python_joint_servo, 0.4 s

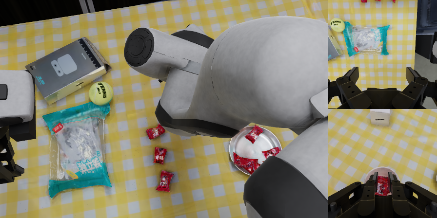R joints 47 22 -26 -128 -41 143 73, 534 -132 101, 24 -48 -84, -88 -48 3, 19. L joints 0 -41 1 -154 0 113 45, 332 252 321, 1 -2 -100, -100 -1 -1, 85. Camera 114 35 880, 40 -6 -91, -16 -99 0
right.servo_j([0.816, 0.378, -0.452, -2.241, -0.711, 2.491, 1.266])
right.gripper.move(0.019)
left.servo_j([-0.003, -0.718, 0.019, -2.683, -0.003, 1.977, 0.790])
left.gripper.move(0.085)

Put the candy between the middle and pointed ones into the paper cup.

right.servo_j([0.826, 0.401, -0.464, -2.251, -0.752, 2.541, 1.325])
right.gripper.move(0.000)
